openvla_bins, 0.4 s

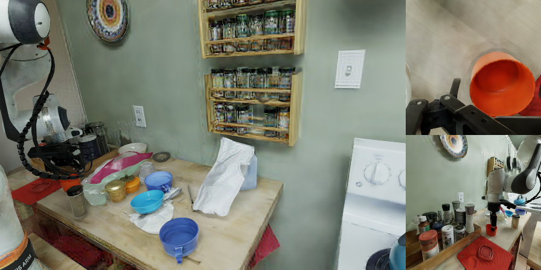R -545 180 987, 7 93 35, -100 8 -3, 88. Camera 527, -8 -93 -35

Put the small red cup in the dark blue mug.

128 128 128 128 128 128 254
